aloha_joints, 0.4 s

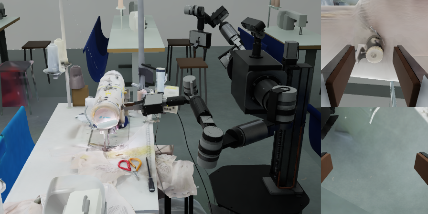R joints 54 30 -10 -115 131 112 19, 289 -504 210, 1 -2 -100, 66 -75 2, 74. L joints 0 58 -11 -114 166 -80 -78, 730 303 189, 99 -8 -13, 8 100 0, 33. Torso joints 372. Base. Head 16 35. Camera 665 1980 830, -5 -93 -36, -100 5 0
[-0.004, 1.014, -0.187, -1.987, 2.889, -1.389, -1.370, 0.45, 0.948, 0.518, -0.170, -2.015, 2.284, 1.955, 0.335, 1.00, 0.372, 0.000, 0.000, 0.000, 0.278, 0.619]

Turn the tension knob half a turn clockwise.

[-0.011, 1.020, -0.186, -1.982, 2.878, -1.398, -1.371, 0.14, 0.948, 0.518, -0.170, -2.015, 2.284, 1.955, 0.335, 1.00, 0.372, 0.000, 0.000, 0.000, 0.277, 0.621]
